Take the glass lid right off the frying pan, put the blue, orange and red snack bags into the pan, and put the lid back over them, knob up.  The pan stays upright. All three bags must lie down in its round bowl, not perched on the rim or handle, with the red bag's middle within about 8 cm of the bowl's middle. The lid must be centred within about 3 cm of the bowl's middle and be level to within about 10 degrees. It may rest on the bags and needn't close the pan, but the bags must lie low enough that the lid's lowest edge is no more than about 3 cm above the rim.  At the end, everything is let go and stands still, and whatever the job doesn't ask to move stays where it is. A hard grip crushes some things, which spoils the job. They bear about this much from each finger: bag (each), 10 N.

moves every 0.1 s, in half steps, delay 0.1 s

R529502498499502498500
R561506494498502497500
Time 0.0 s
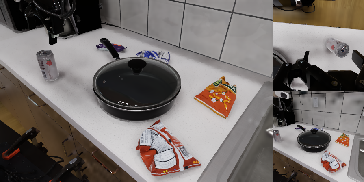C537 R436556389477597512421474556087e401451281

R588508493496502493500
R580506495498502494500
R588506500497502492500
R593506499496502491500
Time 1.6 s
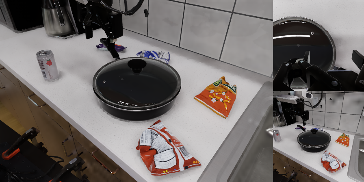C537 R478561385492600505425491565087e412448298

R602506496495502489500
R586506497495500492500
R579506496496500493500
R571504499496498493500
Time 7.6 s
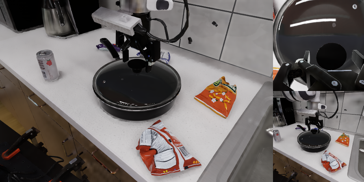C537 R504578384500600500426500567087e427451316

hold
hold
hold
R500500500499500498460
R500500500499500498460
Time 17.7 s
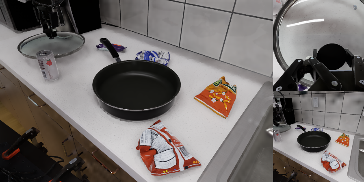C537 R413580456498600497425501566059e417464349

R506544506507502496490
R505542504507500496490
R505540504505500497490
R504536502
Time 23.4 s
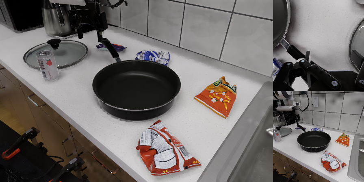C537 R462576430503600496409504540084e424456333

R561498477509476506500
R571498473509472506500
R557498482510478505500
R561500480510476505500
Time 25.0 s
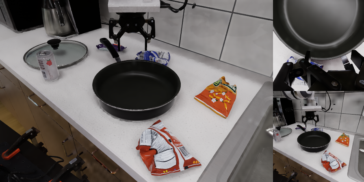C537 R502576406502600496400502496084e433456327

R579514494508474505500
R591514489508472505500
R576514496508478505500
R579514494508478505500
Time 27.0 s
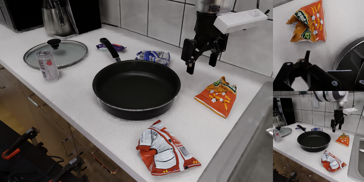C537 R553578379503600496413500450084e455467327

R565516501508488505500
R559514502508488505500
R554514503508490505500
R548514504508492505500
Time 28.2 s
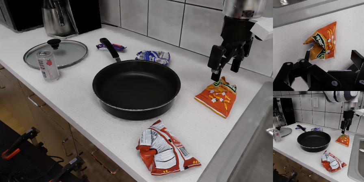C537 R567579373502600496417499444084e464474327

R516512518509496503500
R515512516509496503500
R515512516509496503500
R513512513507496503500
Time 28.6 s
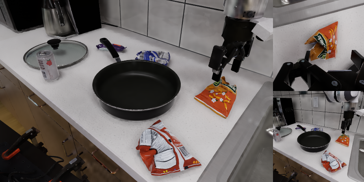C537 R568580373502600497418500443084e464475328

R509508511505498504500
R505504508
R502500506
R499498503
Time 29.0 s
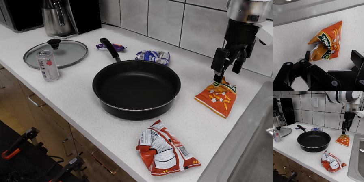C537 R570581374500600500419500442084e466477328

R497498502
R496498501
R496498498
R498498497
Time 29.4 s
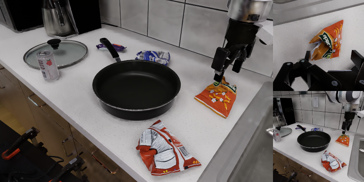C537 R570581375500600500419500442084e467477328

R498498497
R498498497
R498498497
R498498497
R498498497
R498498497
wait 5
R497504499497500502492
R500510500493500507492
R503516501490500511493
R510520505489500512500
R521528510488500510500
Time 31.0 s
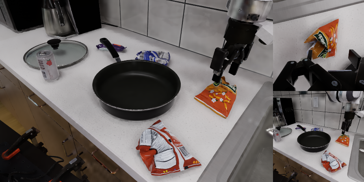C537 R568581374495600498419495442076e467478328

R526532511488500510500
R528534510487500509500
R528534510485500510500
R530534509483500511500
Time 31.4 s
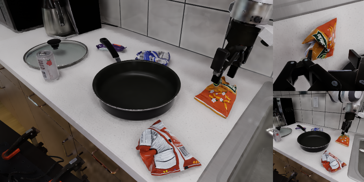C537 R567583374487599494420486442076e471484330

R530534509483500511500
R533536510480500510500
R532532508484500505500
R532534508488500500500
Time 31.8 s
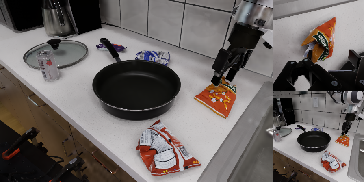C537 R567586374478597489422476442076e476493332

R528534506491500497500
R521532503491500497500
R517530501490500495500
R516530499491502494500
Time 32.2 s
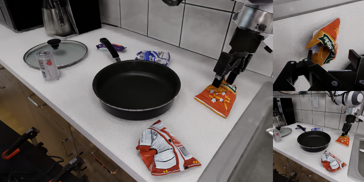C537 R569589375476596488422474443076e479500334

R513532498491502494500
R513532498491500494500
R515536497491500494500
R515536497491500494500
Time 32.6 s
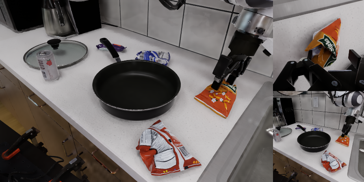C537 R568591375475596487422473443076e479501334

R516538499493500493500
R517534501493500493500
R518530502493500493500
R520524501495500492500
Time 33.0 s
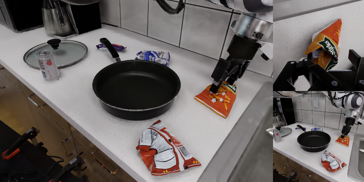C537 R567594374474596486423471443076e479502334

R521520503495500492500
R521518503495500492500
R521518503495500492500
R519518504495500492500
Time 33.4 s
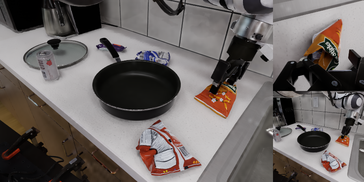C537 R568595374475596486422471444076e479503334

R515514505496500493500
R509508503
R506502501
hold
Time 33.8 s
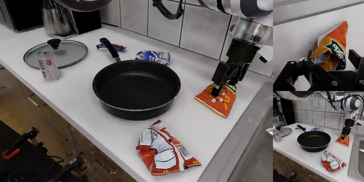C537 R570597375478596483422472444076e480505336

R501496497
hold
hold
R497500499
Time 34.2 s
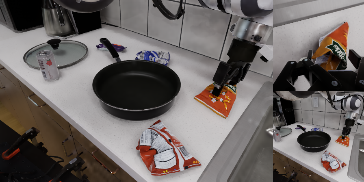C537 R570597375478596483421473444076e480506336

R497500499
R497500499
R497500499
R497500499
R497500499
R497500499
R497500499
R497500499
R496500501
R496500501
R496500501
R494500502501500502461
R493500504501500502461
R493500504501500502463
R495498503501500502473
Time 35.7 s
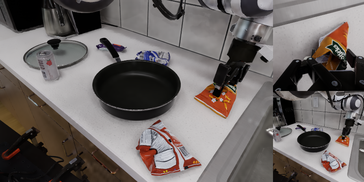C537 R570597375478596483421473444060e480506336

R496498501501500502483
R496498501501500502492
R496482501
R496466501
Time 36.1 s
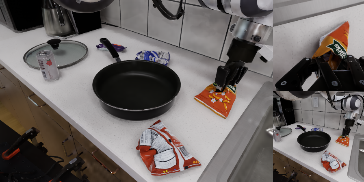C537 R570597375478596484422473444037e480505336

R496428501
R496394501
R488386500
R479390501
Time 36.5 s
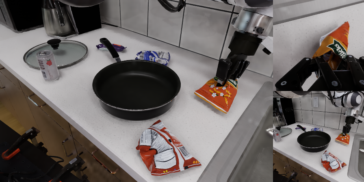C537 R569589375478596484422472445037e479502335

R455418501500506500500
R433442500500514500500
R413466499498530501500
R405480500500540500500
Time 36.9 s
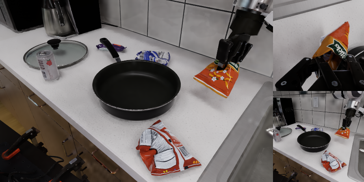C537 R565577375477596485420472447037e475493334

R406488502502548499500
R410490497502552499500
R416490495502554496500
R422490494502556496500
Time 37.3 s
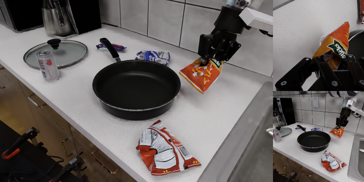C537 R553576376473596489411471466037e468482331

R426488493501556494500
R428488492501556494500
R429488494501556494500
R429488494501556494500
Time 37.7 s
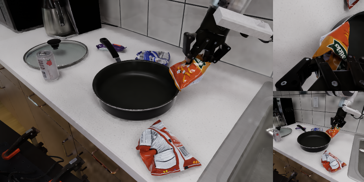C537 R543575377471596496405470491037e461472328

R429488494502556496500
R429488494504556495500
R431490493503552493500
R436492494503546493500
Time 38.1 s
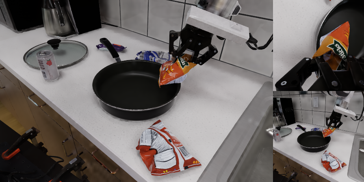C537 R533575377470595503406470516037e454465325

R443494494503540493500
R461494495503530493500
R473500496504522495500
R485506495504518495500
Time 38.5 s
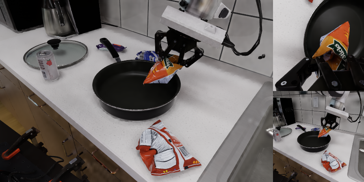C537 R525575376472596507410471532037e447460322

R492510498504514495500
R494512499504514495500
R496510501504512495500
R497508502504512495500
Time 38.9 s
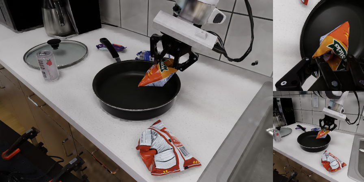C537 R522578376472596509411471536037e445459321

R498506501503512493500
R501500502503510493500
R503494501503508493500
R506490501504508495500
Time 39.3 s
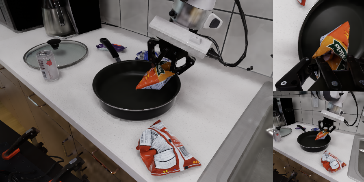C537 R520580376472596509412471538037e445459321

R508490502504506495500
R510490501504506495500
R510490501504506495500
R507492500502506496500
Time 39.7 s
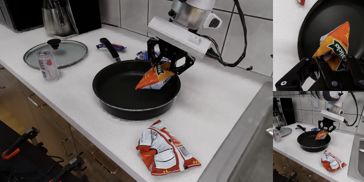C537 R521580376473596510412472539037e445459321

R503494501
hold
hold
hold
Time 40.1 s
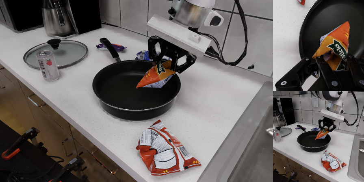C537 R521579376475596511413472540037e444458321

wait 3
R502506499
R503512501
R503518501
R504524499
R504526499
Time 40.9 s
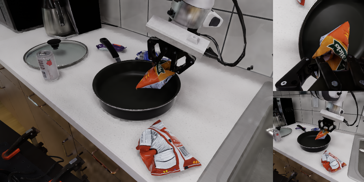C537 R521580376475596511413473541037e444458321

R506530501
R506530501
R507530503
R507530503
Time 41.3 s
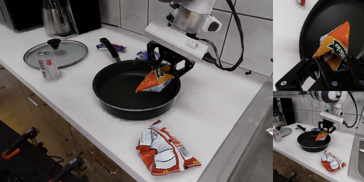C537 R521582375475596511413473542037e444458322

R507530503
R507528503
R507528503
R505528504503494501500
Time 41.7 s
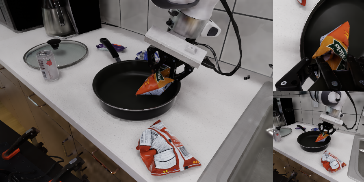C537 R521585375475596511414473543037e445459322

R505530504503494501500
R505530504503494501500
R505530504502494499500
R505530504
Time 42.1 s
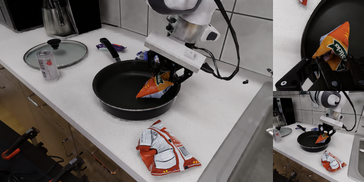C537 R521588375475596511414473543037e447460323

R503530505
R504530507501494502500
R504530507501494502500
R504530507503494501500
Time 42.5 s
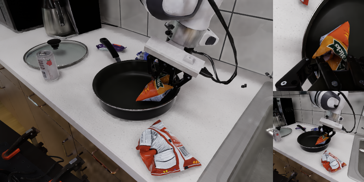C537 R521591375476596511414473543037e448461324

R507530507503494501500
R504524507503494501500
R504518507503494501500
R504512507503494501500
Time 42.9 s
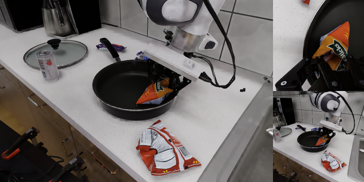C537 R521594375476596511413473543037e449462325

R504510507503494501500
R504510507
R504510507
R504508507
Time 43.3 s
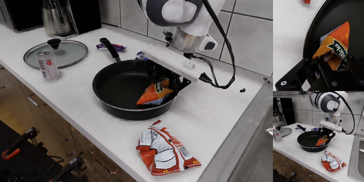C537 R521594375476596511413473542037e449462325

R504506507
R505502504
R507500503
R507498500
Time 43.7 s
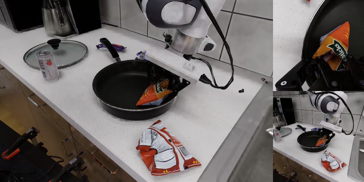C537 R521595376475596511412473540037e450463326

R504498499
hold
hold
R496500501
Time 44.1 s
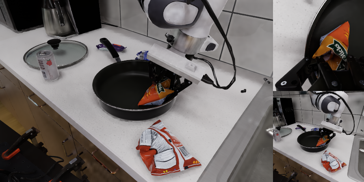C537 R522595376475596512412473540037e450463325

R496500501
R496500498
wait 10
R500498500500500500509
R500498500500500500509
R500498500500500500508
hold
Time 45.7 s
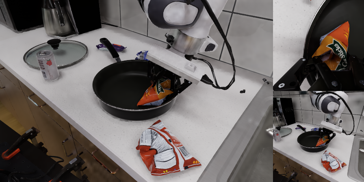C537 R522595376475596512412472540046e450463325

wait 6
R503482498
R507466496
R510432493
R512404492
R506408477498514497500
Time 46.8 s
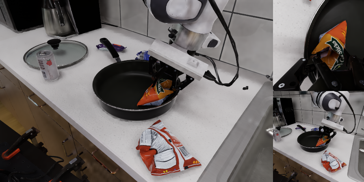C537 R523591376474596512413471540047e449462324

R500422460495526496500
R493452445492538495500
R486478438490546495500
R481494438490550495500
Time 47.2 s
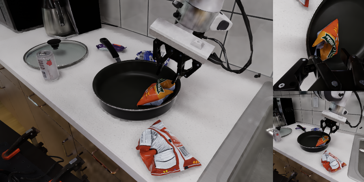C537 R525579372477596516418472550047e444458320

R485500443490552492500
R488504448491554489500
R489502450491554489500
R488502453491554489500
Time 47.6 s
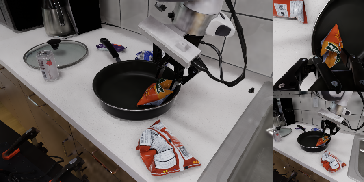C537 R523578365481597518434474570047e439455315

R489500454491554489500
R491500456489554490500
R491500456489554490500
R492500458489554490500
